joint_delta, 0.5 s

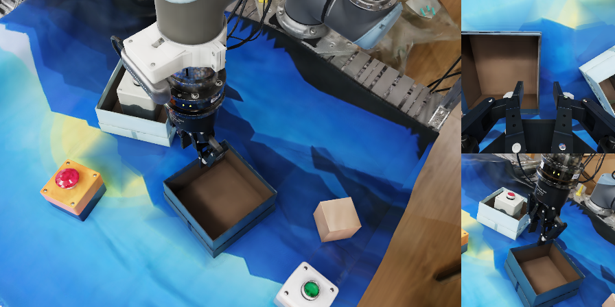R joints -5 -84 99 -104 -90 9, 516 69 113, 0 0 -100, -21 -98 0, 46. Camera 791 313 743, -43 -27 -86, -60 80 5

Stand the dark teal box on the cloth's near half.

R500514550436499499501
